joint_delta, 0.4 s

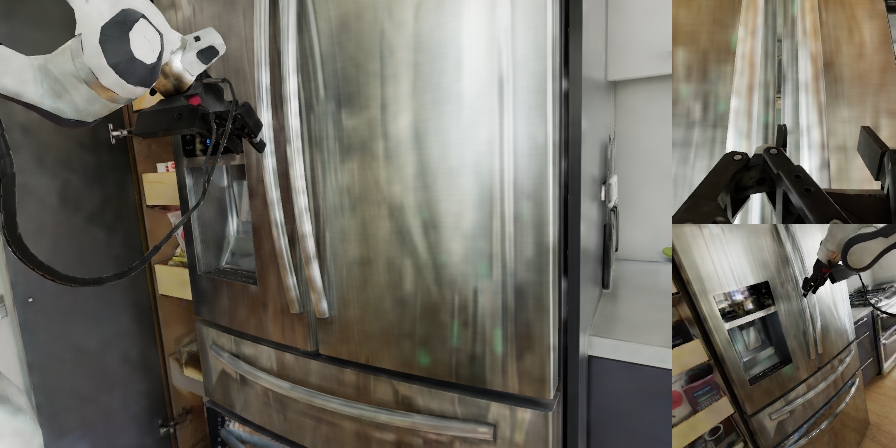R joints -12 -35 21 -133 -3 149 21, 545 97 414, 75 -10 -65, 13 99 1, 56. Camera -123 -424 394, 87 46 -16, 45 -89 -7

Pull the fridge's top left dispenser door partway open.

R470557518558475503511501
